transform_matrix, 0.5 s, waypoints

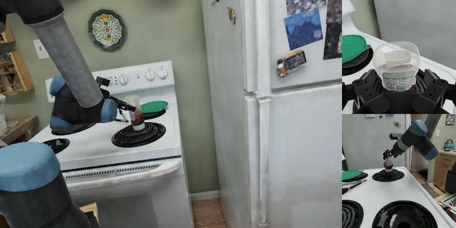R 514 -163 137, 38 -75 -54, -90 -44 0, 85. Camera -404 -271 420, 93 -6 -35, -12 -98 -14
matrix: 0.238 -0.896 0.375 0.514 -0.484 -0.444 -0.754 -0.163 0.842 -0.002 -0.539 0.137; gripper: 0.085

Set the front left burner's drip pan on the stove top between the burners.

matrix: 0.239 -0.895 0.375 0.500 -0.487 -0.445 -0.752 -0.135 0.840 -0.003 -0.542 0.156
